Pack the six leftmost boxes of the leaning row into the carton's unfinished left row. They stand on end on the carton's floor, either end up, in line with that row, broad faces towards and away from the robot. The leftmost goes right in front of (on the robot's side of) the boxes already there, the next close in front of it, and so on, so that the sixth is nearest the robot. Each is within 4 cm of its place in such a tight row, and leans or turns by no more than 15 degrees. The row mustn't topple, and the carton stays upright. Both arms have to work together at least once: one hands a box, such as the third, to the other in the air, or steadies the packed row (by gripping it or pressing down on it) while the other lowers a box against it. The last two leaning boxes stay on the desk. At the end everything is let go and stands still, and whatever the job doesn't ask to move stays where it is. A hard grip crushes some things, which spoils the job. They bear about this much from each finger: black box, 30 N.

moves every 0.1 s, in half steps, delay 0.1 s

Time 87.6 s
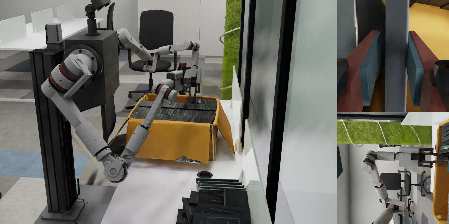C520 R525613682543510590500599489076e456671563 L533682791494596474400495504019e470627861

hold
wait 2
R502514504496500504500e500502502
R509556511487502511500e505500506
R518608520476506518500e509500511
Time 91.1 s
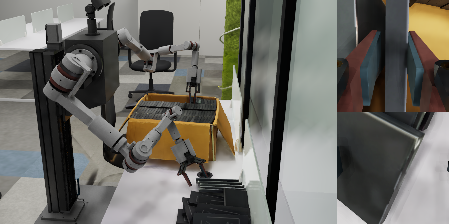C520 R536719625545580461416523451076e468668577 L533682791494596474400495504019e470627861

R500504496e465530517
R494510499
R498506500
R500504498
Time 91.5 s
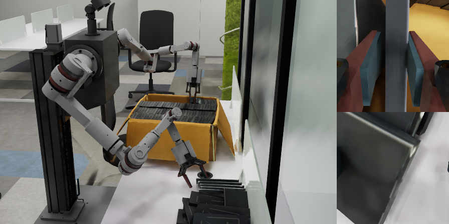C520 R536720624545580460416523451076e464671578 L533682791494596474400495504019e470627861

R500504496e477518512
R500504496e471522515
R494508501
R500500500
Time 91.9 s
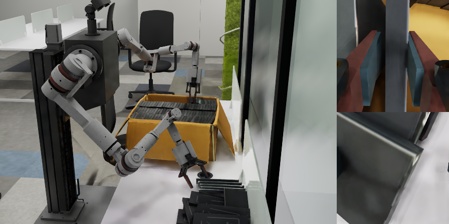C520 R537720623546579460416524451077e461673579 L533682791494596474400495504019e470627861

R500500500
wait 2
R496502498
R492504499
R482504500
R472502501e472518504
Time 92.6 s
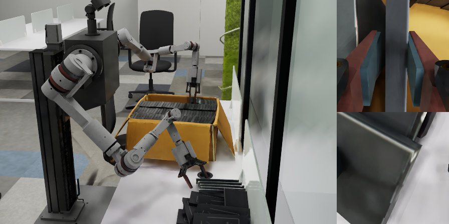C520 R535720624546580461416524451077e459674579 L533682791494596474400495504019e470627861

R470502501e468520507
R468506501
R470504503
R470502503
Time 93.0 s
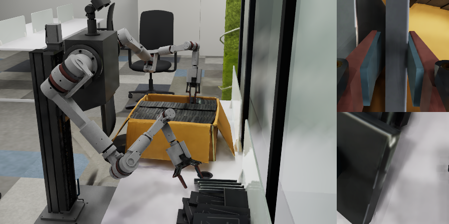C520 R529721624546580461416524451077e454677579 L533682791494596474400495504019e470627861

R470502501
R484488503507486493500e463514473
R497474508515474485500e451512442
R494474499517472482494
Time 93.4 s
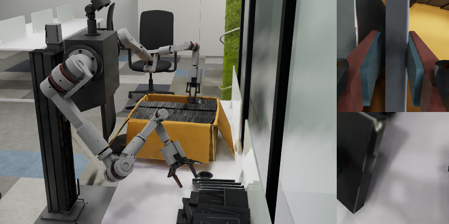C520 R526718625554579470423531445077e448678572 L533682791494596474400495504019e470627861

R491480493515470485494
R489484489515470485488
R489484489515470485490
R487486487513472485488
